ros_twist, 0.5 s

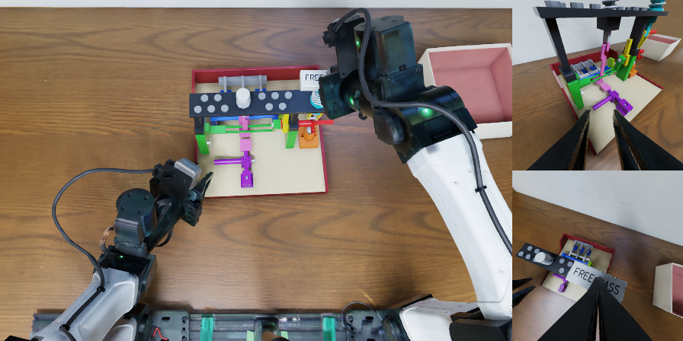R 389 -98 297, 65 25 -72, 38 -93 1, 0. L 286 129 115, 78 -51 -35, -54 -84 3, 31. Camera 24 27 900, 32 0 -95, 0 -100 0

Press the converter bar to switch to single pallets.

right_twist: {linear: {x: -0.001, y: 0.000, z: -0.002}, angular: {x: 0.00, y: 0.01, z: 0.01}}
right_gripper: {position: 0.000}
left_twist: {linear: {x: 0.000, y: 0.000, z: 0.000}, angular: {x: 0.00, y: 0.00, z: 0.00}}
left_gripper: {position: 0.031}
